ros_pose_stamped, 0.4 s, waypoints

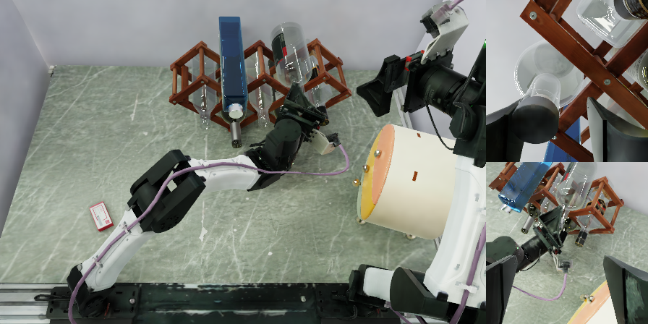R 287 -271 453, 83 45 -32, 47 -88 -1, 86. L 456 -161 206, 91 -41 1, 6 11 -99, 56. Camera -180 -4 949, 51 -3 -86, -1 -100 3
right_pose: {position: {x: 0.2867, y: -0.2709, z: 0.4528}, orientation: {x: -0.789, y: -0.197, z: -0.563, w: 0.145}}
right_gripper: {position: 0.0863}
left_pose: {position: {x: 0.4560, y: -0.1614, z: 0.2063}, orientation: {x: -0.344, y: 0.614, z: -0.572, w: 0.422}}
left_gripper: {position: 0.0563}

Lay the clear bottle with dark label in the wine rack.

right_pose: {position: {x: 0.2867, y: -0.2708, z: 0.4528}, orientation: {x: -0.790, y: -0.197, z: -0.563, w: 0.145}}
right_gripper: {position: 0.0866}
left_pose: {position: {x: 0.4566, y: -0.1616, z: 0.2192}, orientation: {x: -0.346, y: 0.607, z: -0.575, w: 0.424}}
left_gripper: {position: 0.0410}
